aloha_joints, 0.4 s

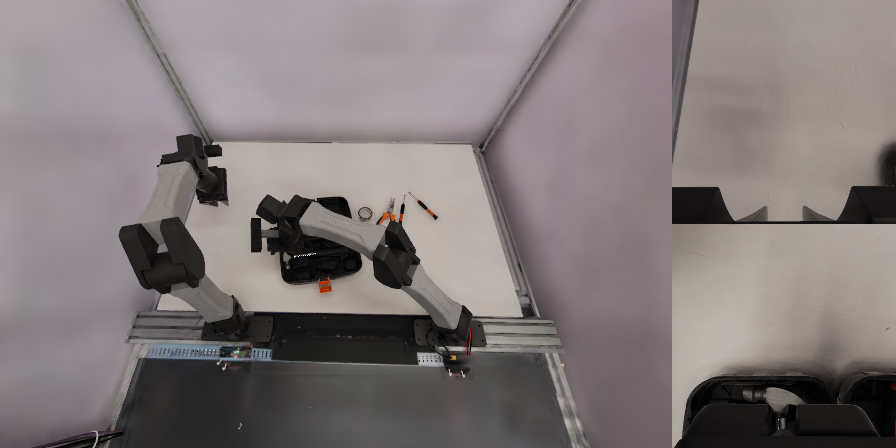R joints 63 140 130 -64 -12 -36, 221 154 55, -5 35 -94, 98 18 1, 0. L joints 13 97 82 -53 2 5, 348 386 128, 39 6 -92, 14 -99 0, 30. Camera -123 14 843, 49 1 -87, 2 -100 0
[0.230, 1.686, 1.438, -0.921, 0.038, 0.084, 0.41, 1.105, 2.436, 2.275, -1.112, -0.204, -0.624, 0.00]

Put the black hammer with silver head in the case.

[0.230, 1.686, 1.438, -0.921, 0.038, 0.084, 0.41, 1.105, 2.420, 2.276, -1.099, -0.219, -0.626, 0.03]
